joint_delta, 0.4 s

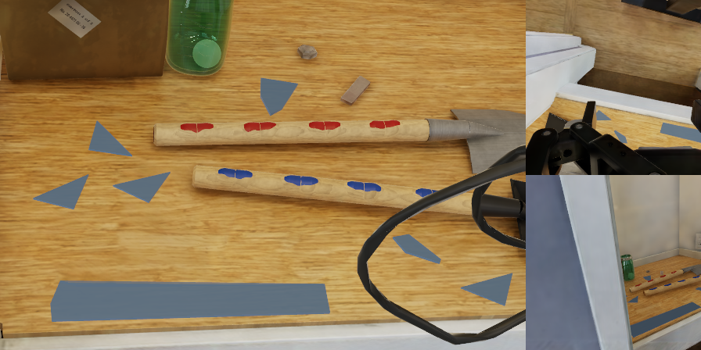R joints -9 -37 -15 -137 -17 100 -28, 303 -201 411, -7 -11 -99, -19 98 -10, 88. Camera 3 202 870, 62 -18 -77, -11 -98 14

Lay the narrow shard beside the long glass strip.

R503582512531489549490500
